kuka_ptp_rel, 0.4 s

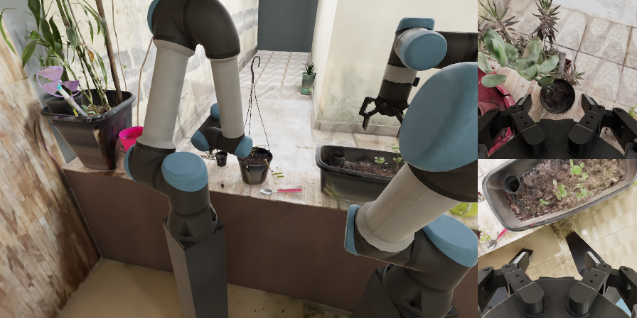R joints -204 -117 116 -88 -91 18, 300 -196 355, -2 -1 -100, -34 -94 1, 85. L joints -251 -64 144 -190 -75 -36, 468 397 74, 39 17 -91, 41 -91 0, 78. Camera -499 12 712, 80 25 -55, 29 -96 0

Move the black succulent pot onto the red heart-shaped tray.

L: PTP_REL {A1 0.20, A2 1.49, A3 -0.42, A4 -1.12, A5 -0.06, A6 0.22}
L: GRIP(78.3)
